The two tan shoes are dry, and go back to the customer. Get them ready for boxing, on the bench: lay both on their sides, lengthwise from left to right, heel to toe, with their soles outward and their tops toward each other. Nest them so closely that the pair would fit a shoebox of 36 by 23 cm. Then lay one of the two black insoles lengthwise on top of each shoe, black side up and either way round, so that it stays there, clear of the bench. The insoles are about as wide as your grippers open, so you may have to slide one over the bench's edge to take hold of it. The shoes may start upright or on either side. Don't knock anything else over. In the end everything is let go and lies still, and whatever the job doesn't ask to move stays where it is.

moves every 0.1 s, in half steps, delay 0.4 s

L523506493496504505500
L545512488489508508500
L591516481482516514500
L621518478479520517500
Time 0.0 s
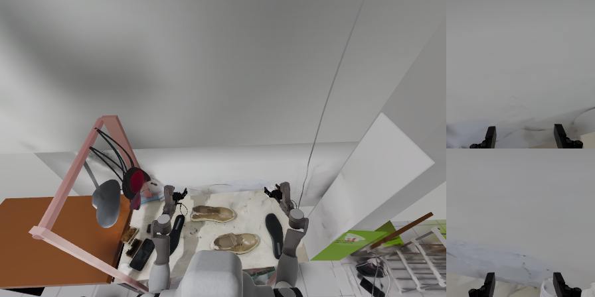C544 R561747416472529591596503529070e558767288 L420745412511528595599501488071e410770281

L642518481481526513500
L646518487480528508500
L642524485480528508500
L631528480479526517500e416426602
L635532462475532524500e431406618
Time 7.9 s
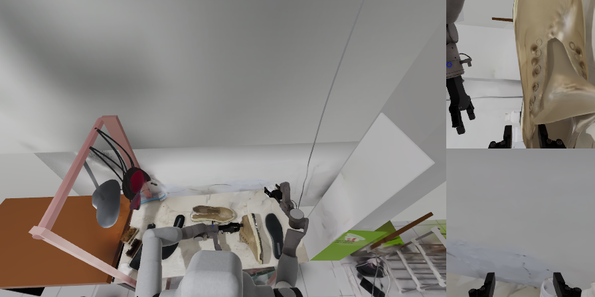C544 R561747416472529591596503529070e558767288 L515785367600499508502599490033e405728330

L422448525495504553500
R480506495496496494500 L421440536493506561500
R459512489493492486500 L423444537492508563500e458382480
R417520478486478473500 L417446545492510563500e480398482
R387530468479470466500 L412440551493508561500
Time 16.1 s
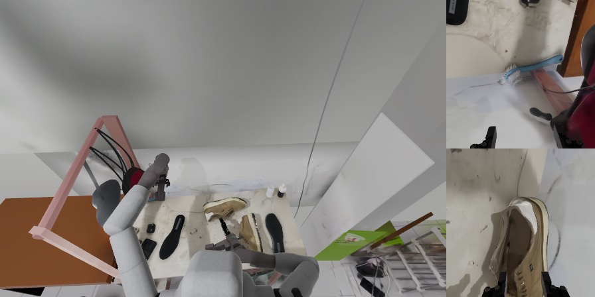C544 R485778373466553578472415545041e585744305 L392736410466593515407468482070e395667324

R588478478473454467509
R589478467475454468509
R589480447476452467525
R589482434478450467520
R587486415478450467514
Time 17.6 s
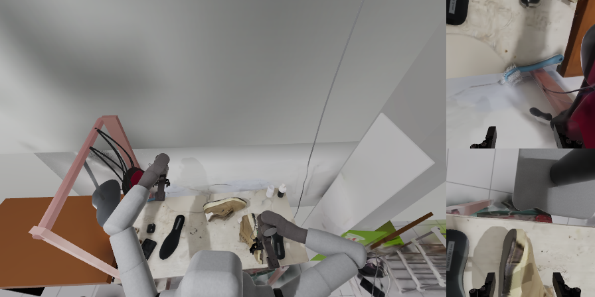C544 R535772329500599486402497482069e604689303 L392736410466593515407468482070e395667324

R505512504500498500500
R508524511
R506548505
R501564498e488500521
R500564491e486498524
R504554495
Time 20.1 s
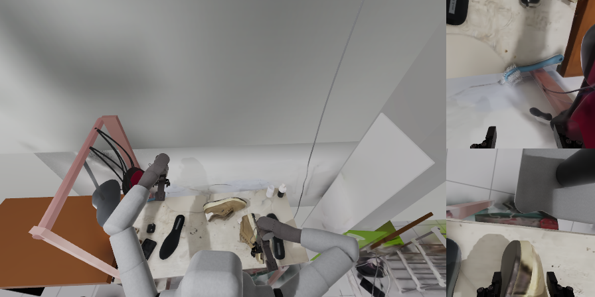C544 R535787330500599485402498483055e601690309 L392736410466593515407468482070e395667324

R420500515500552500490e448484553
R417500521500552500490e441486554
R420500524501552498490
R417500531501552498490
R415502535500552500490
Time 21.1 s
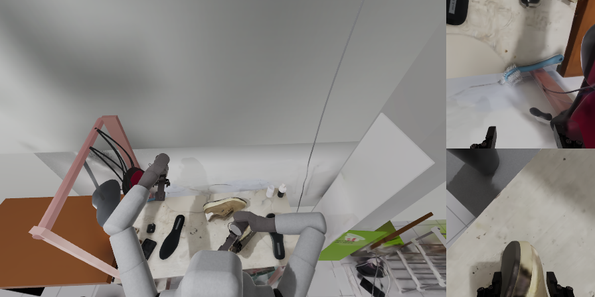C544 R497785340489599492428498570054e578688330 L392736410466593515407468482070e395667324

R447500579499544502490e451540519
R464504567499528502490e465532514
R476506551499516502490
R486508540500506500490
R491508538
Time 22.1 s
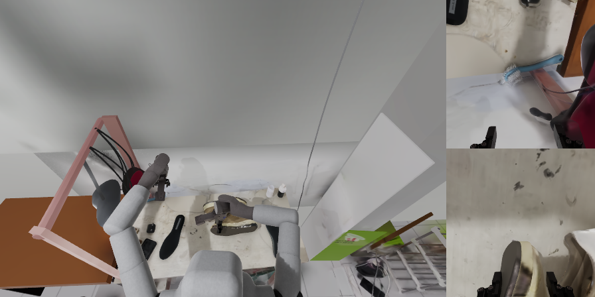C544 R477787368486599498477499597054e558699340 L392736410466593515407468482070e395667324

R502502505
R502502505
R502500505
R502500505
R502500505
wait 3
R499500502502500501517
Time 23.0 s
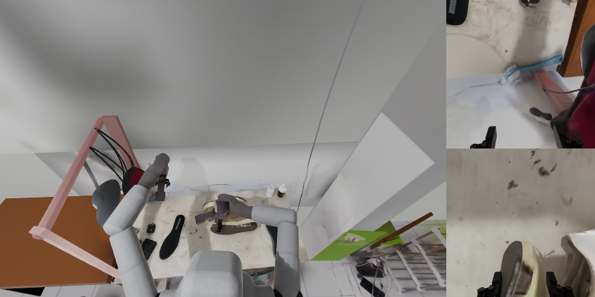C544 R477788370486599498477499597054e557700340 L392736410466593515407468482070e395667324

R499500502502500501517
R501500498500500500515
R499500493
R499500493
R500500496
hold
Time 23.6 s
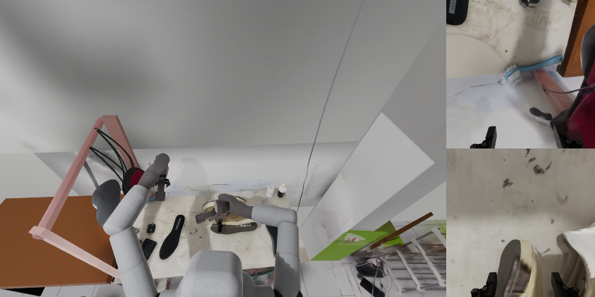C544 R477788372486599500477497597067e557700340 L392736410466593515407468482070e395667324

R501482498
R500466500
R501434503
R504412502500498500500
R545430490504474495500
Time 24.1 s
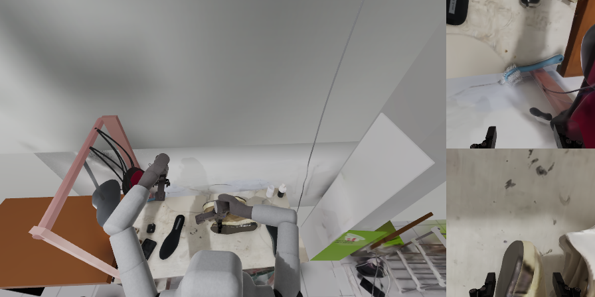C544 R477788371486599499477498597069e557699340 L392736410466593515407468482070e395667324

R585460479508454488500
R623498465506448483500
R632514461505450485500
R637528454502454486500
R632530454500456487500
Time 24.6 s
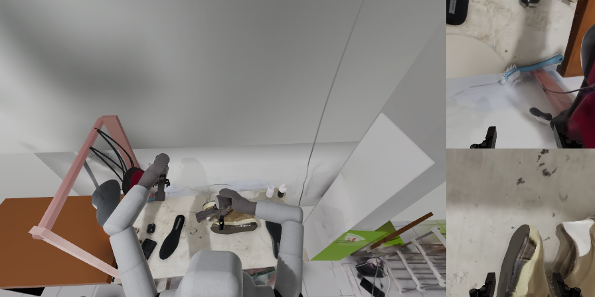C544 R482774368488599498465498594069e562690338 L392736410466593515407468482070e395667324

R632532454499456488500e574478442
R632534454499458488500e572484437
R634534455499460488500
R631534452496460489500
R630536451494458490500
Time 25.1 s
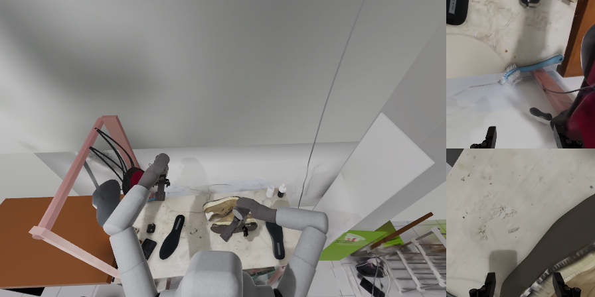C544 R514779358502600499427502569069e581683327 L392736410466593515407468482070e395667324

R627538452493458492500
R622542454493458492500e570566398
R614546456492456494500e562578397
R575540463493470497500
R543530474495482497500
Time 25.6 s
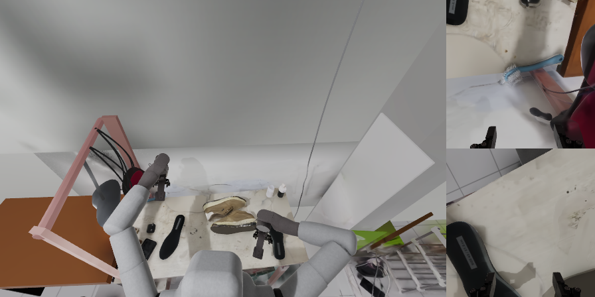C544 R547787347512599500407512534069e599684309 L392736410466593515407468482070e395667324

R516514490498490499500
R505506494
hold
hold
hold
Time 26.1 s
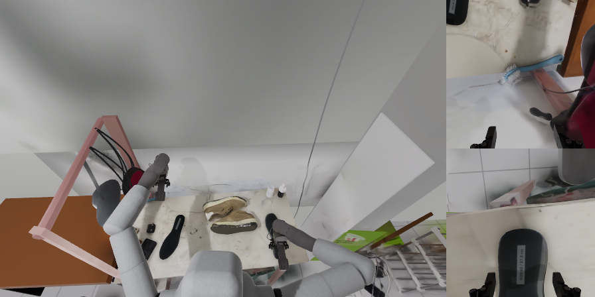C544 R567796340518598500402518505069e609695293 L392736410466593515407468482070e395667324

R499504493
R500506487
R500506487
R500506487
R500506487e505520485
R500506487e505520485
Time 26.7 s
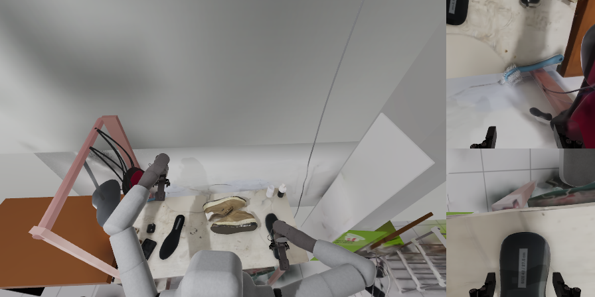C544 R568796339518598500402518505069e609696291 L392736410466593515407468482070e395667324

R499508484
R499508484
R499504488
R500504487
R501506485
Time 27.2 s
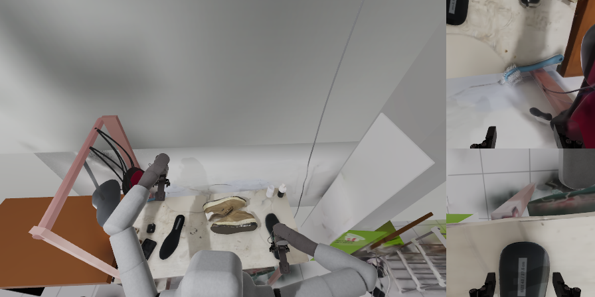C544 R568798336517598500402517505069e610698289 L392736410466593515407468482070e395667324

R500506487
R500506487
R500506487
R500506487
R500506487
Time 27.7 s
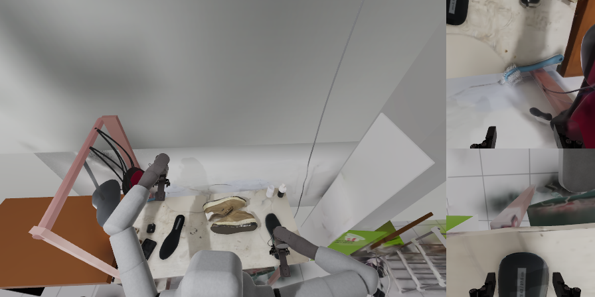C544 R568799333517598500402517505069e611699287 L392736410466593515407468482070e395667324

R499506484
R498506486
R500506491
R501506494
R500508496
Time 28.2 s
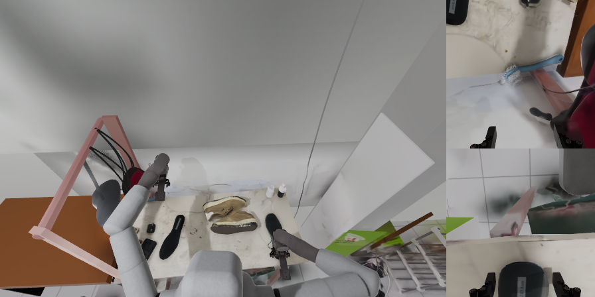C544 R568800330518598500402518505069e611700285 L392736410466593515407468482070e395667324

R499508497
R498506499
R500506500
R500508500e500510500
R502508501
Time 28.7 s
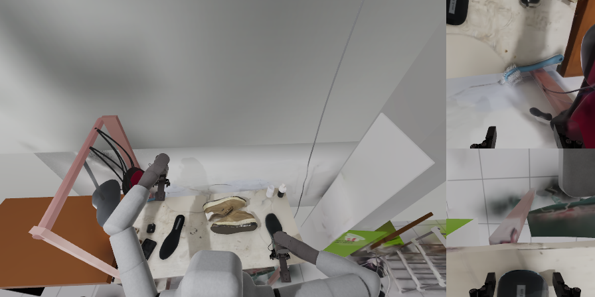C544 R567801328517598500402517505069e611700284 L392736410466593515407468482070e395667324

R502510496
R502508496
R500500500
hold
R500498500
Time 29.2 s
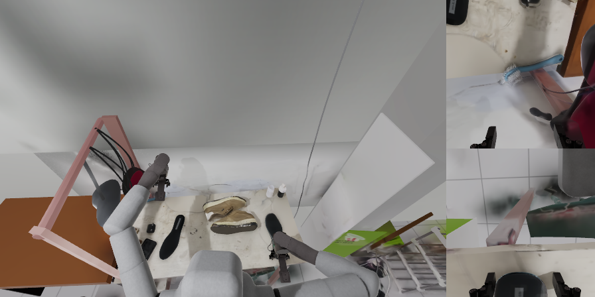C544 R567803329517598500402517505069e611701284 L392736410466593515407468482070e395667324

hold
R506498501
R511498501
R515500501502500505500
R514504502501500512500
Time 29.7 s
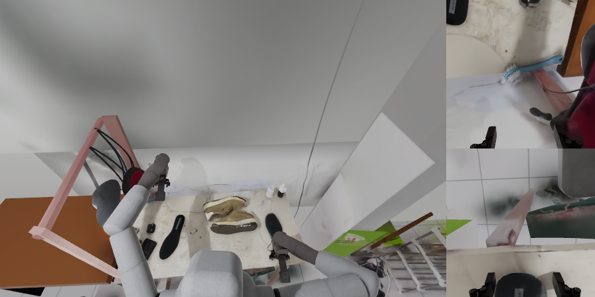C544 R567803328517598499402517505069e611702284 L392736410466593515407468482070e395667324

R513506502500502518500
R510506502501502521500
R509506509501502516500
R507504514502502510500
R504502515502502505500
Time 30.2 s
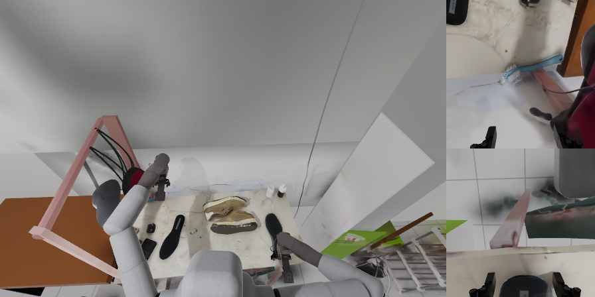C544 R569803328511599500401511503069e612702279 L392736410466593515407468482070e395667324

R503500512
R504498515
R500498513
R499500511502500501480
R499500506502500501480
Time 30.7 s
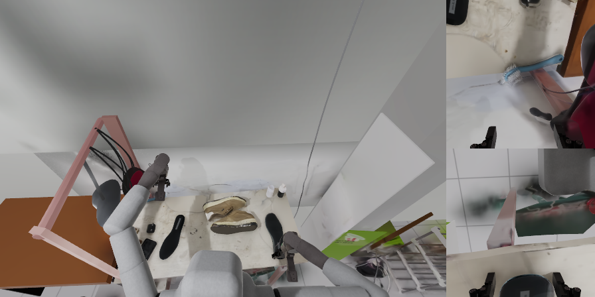C544 R570804330500600500400500505069e613702274 L392736410466593515407468482070e395667324

R502500505500500500485
R503500504500500500486
R501500503500500500486
hold
hold
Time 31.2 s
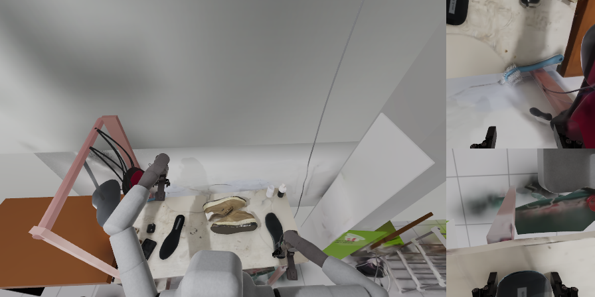C544 R570804332500600501400500505064e613702275 L392736410466593515407468482070e395667324

R498486504
R494470504500502500490
R471436515502512501490
R452410522502520501490
R438402533504524502490
R435406535504524502490
R421420540502530501490
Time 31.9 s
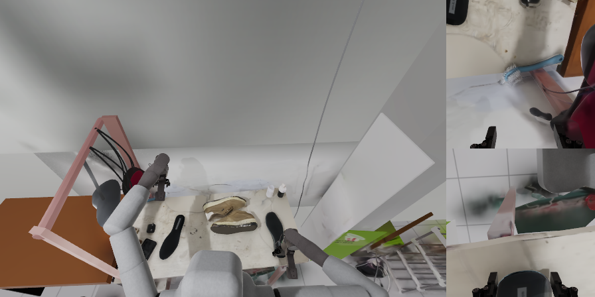C544 R569800332500600499400500507064e613702275 L392736410466593515407468482070e395667324

R409434543502536501490
R402448544502536501490
R401456546502538501490
R398464547501542503490
R394470545499542502490
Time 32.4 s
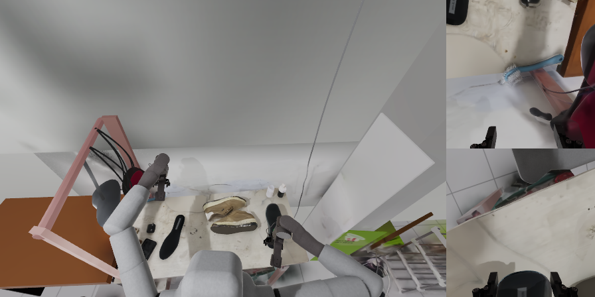C544 R552779339498600499406498535063e611698286 L392736410466593515407468482070e395667324

R393476544499542502490e424450599
R390482545498542504490e417450591
R396486550499544502490
R395490550497546501490
R390496545496546503490
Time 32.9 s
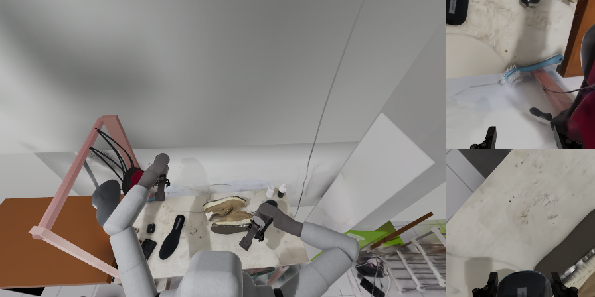C544 R527770350496600500427497568063e599690310 L392736410466593515407468482070e395667324

R389500543496546503490
R387506542496546505490e401508555
R387510542496544505490e398516547
R395518543495544502490
R395526539494544504490
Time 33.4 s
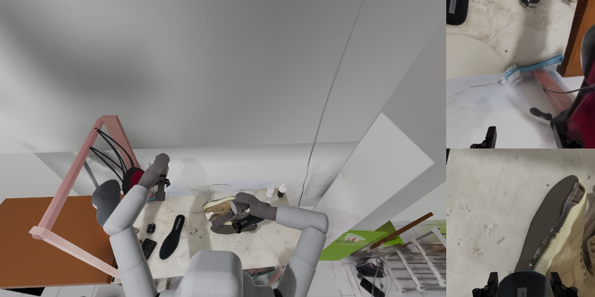C544 R500767362493600500463497593063e577685330 L392736410466593515407468482070e395667324

R424532524496530505490
R454534509496516503490
R481532502497508501490
R490526498e488500501
R497514496e496490500
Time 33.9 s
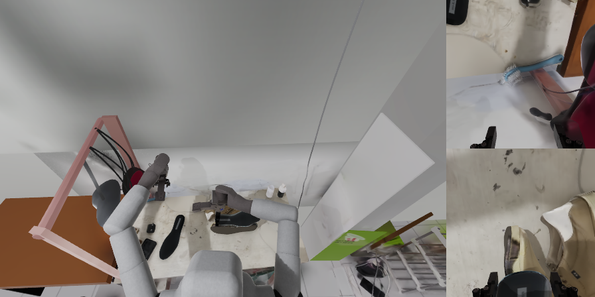C544 R475770373490599500501500600063e555691340 L392736410466593515407468482070e395667324

R504504502
hold
hold
hold
R500500500500500500514 L512520494496502498500
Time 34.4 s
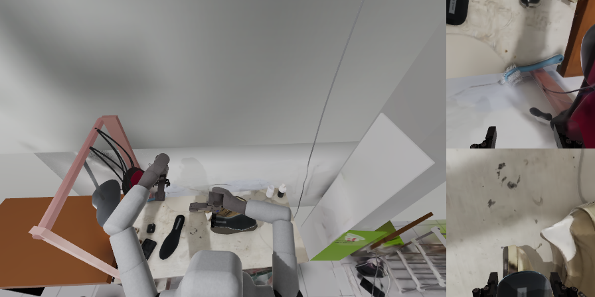C544 R471776373489599499507502600063e549695341 L392736410466593515407468482070e395667324

R500500500500500500507 L520542490495506497500
R496492500500500500506 L541580479487512494500
R488486501 L553604472485516490500
R478468500e476460500 L557616465483516490500
R470454499e468448498 L556616462481516489500
R502428492505496498500 L549616461480516491500
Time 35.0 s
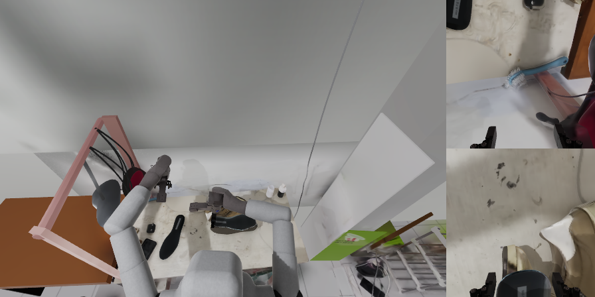C544 R471776374489599499507501600069e549694341 L394741409467593514406469486070e395669325

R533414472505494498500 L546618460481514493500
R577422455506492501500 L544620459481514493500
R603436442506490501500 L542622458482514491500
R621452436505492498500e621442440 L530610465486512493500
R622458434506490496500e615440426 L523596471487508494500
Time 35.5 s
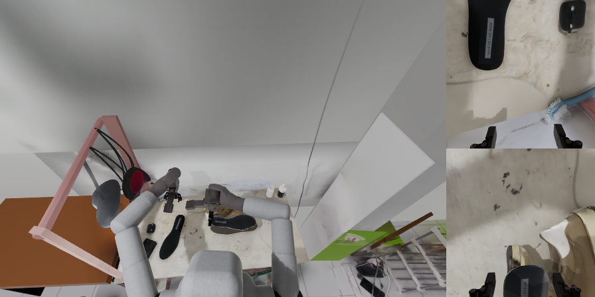C544 R469765372489599500505501600069e549685340 L407768401475597504403475503070e394681329

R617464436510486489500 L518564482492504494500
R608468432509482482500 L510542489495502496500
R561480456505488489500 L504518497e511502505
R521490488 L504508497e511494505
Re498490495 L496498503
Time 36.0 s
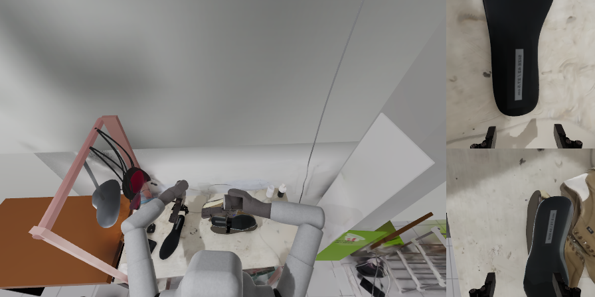C544 R495752357491600504496496600069e573672328 L414793393480598494403481516070e396695332

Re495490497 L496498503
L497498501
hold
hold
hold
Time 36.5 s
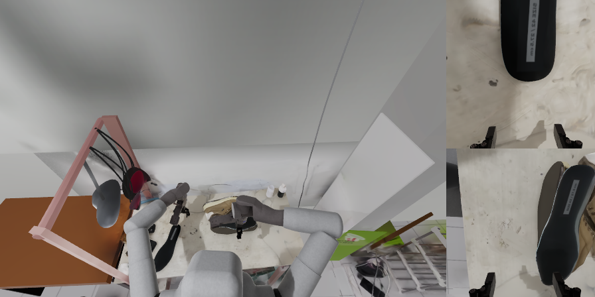C544 R505749350497600506489493599069e581666319 L416797392482598493403483517070e397697333

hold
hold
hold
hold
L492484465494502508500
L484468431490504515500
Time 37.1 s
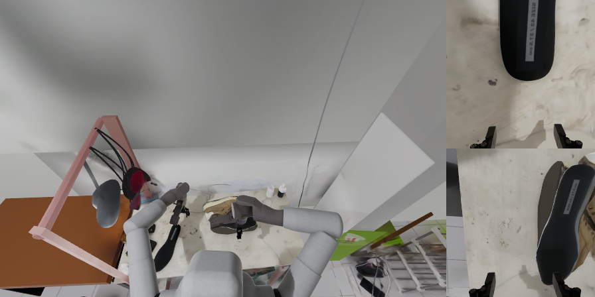C544 R505749350497600506489493599069e581666319 L415797392482598493403483517070e397696333

L480488422486504507500
L479518424482502496500
L485524453487500494500
L496512480495500497500
L504502497
L504502497
L503502499
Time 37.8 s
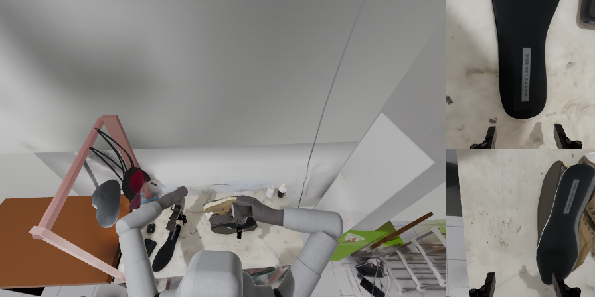C544 R505749350497600506489493599069e581665319 L412796378478596484404481520070e392691330

hold
L503508499
L503512499
L503512499
L502512501
L502514501
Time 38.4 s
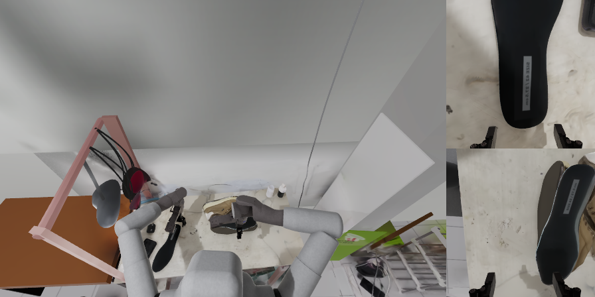C544 R505749350497600506489493599069e581665319 L411797376479596483404482520070e391692330

L503514499500502500500
L503512499
L504512500
L502510501
L502508501
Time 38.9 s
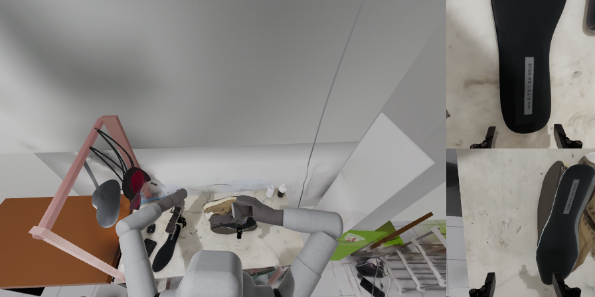C544 R505749350497600506489493599069e581665319 L411800376478596482404482521070e391694330

L502508501
L502508501
L502508501
L502506501
L500500500
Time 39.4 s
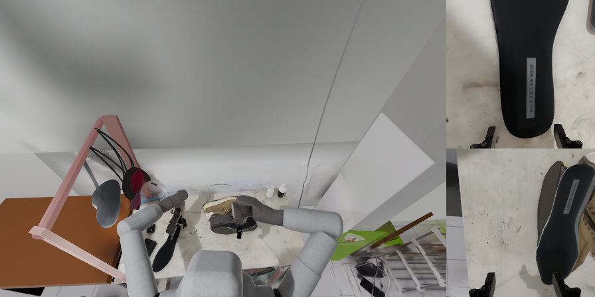C544 R505749350497600506489493599069e581665319 L411802376478596482404482521070e391696330

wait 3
L495500502
L490498502
L486500502498500495500
L487504505497500488500
L489508504497498483500
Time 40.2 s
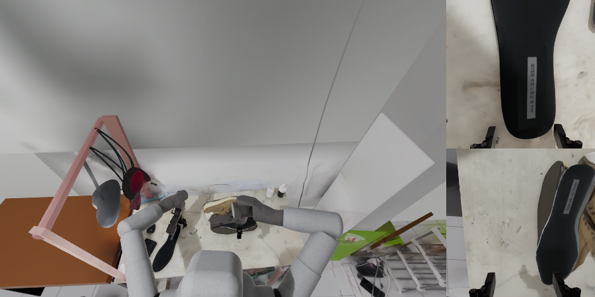C544 R505749350497600506489493599069e581665319 L411803376478596483404482521070e391696330

L488508501495498482500
L486504496497500488500
L485502490497500492500
L494502490499500493500
L494500490
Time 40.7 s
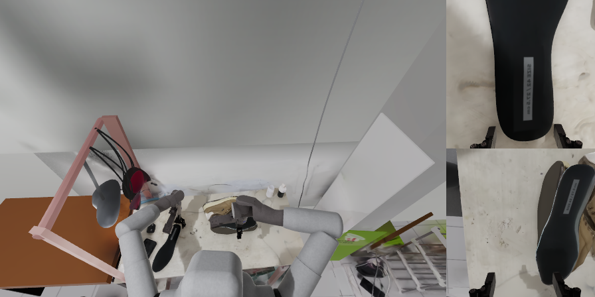C544 R505749350497600506489493599069e581665319 L410804376489597480403493522070e390696330

L495500487
L494500488
L494500493500500500479e486506493
L495500496500500500479e487510494
L500500496500500500485
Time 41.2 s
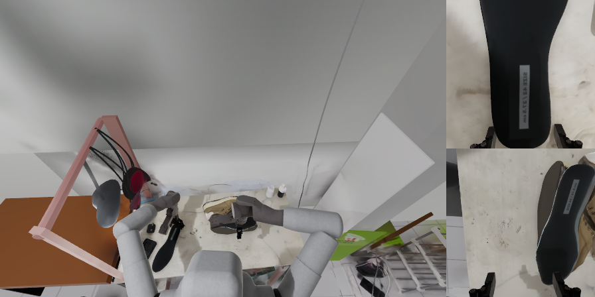C544 R505749350497600506489493599069e581665319 L409805374495598479402500522070e389694329

L502500496500500500485
L503500499500500500485
hold
hold
hold
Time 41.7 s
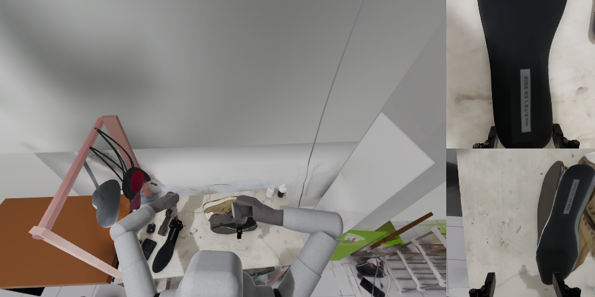C544 R505749350497600506489493599069e581665319 L408804373495598479402499522065e386694328

L505484503500498500490
L511468505
L537434515500492500490
L561408520501484498490
L574402531503478499490e545432508
L574410535502472501490e551442509
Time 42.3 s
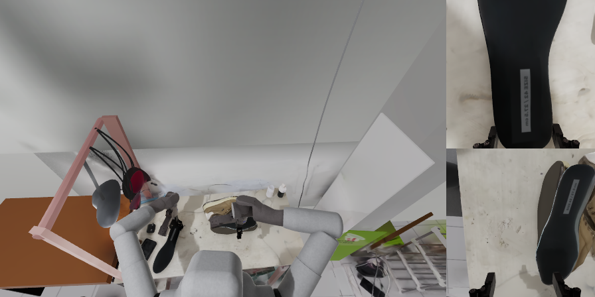C544 R505749350497600506489493599069e581665319 L409803373495598479402500521065e387692328

L585424540503462499490
L587430546503454499490
L577444543502448501490
L573456541500444500490
L565470535499442497490
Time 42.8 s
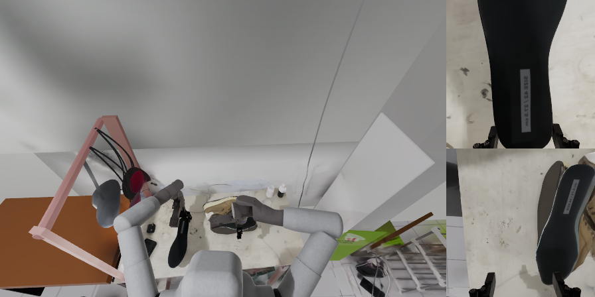C544 R505749350497600506489493599069e581665319 L427783377504597477400504499065e397680330

L556476535499442497490e488516503
L547486531497440496490e472526502
L554490526496440489490
L543498522495442491490
L534502523494442493490e478520500
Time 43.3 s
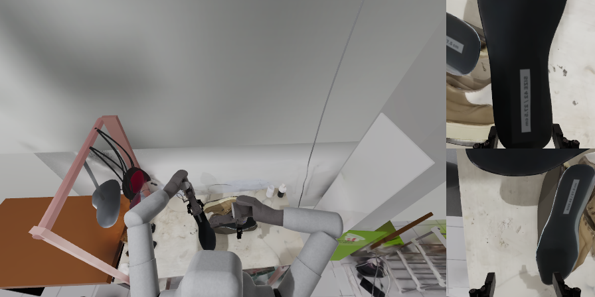C544 R505749350497600506489493599069e581665319 L446772387515597482413505451065e407674331

L525508521494440495490e471528500
L527512517493440492490
L523516517494442493490
L514520518494442493490
L508526515492442494490e474532499
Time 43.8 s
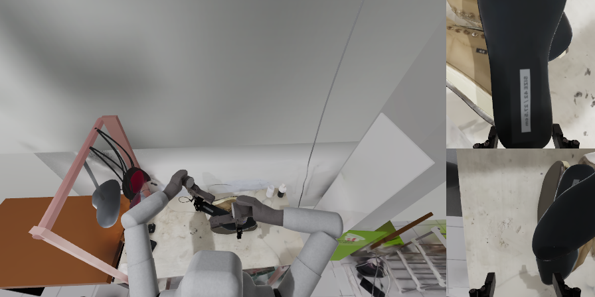C544 R505749350497600506489493599069e581665319 L456771395527596491452505412065e403678331

L505532513492442494490e473540501
L506538510493454492490
L500544504494464495490
L499538502496480498490
L502528496
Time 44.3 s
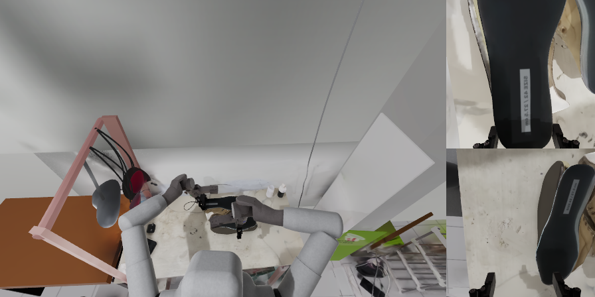C544 R505749350497600506489493599069e581665319 L459776400534594503505502400065e398683331

L505512498
L504504500
L504498502
L504498502
hold
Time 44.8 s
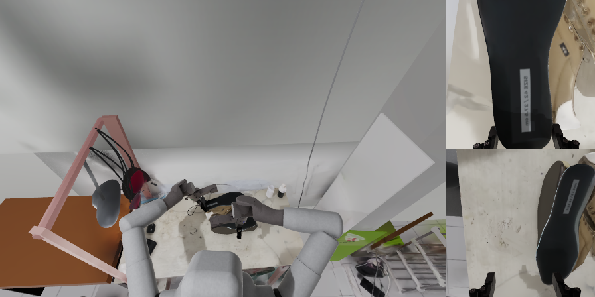C544 R505749350497600506489493599069e581665319 L459784401535594507526498404065e396689332

hold
hold
L500500500500500500514
L500500500500500500507
L500500500500500500505
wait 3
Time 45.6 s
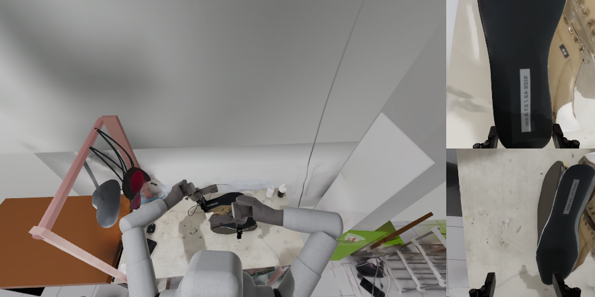C544 R505749350497600506489493599069e581665319 L459784401535593508526498404067e396690332

hold
L496492500
L492486498
L482464496
L472446493
L458410500496488500500
L446386506489476499500
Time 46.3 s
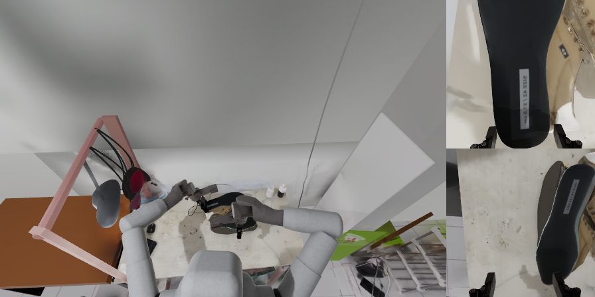C544 R505749350497600506489493599069e581665319 L459784401535593507526498403070e395689331

L422404501481462502500
L401438489474454508500e472476476
L430476489483470508500e480494486
L478488500496490503500
L500494500
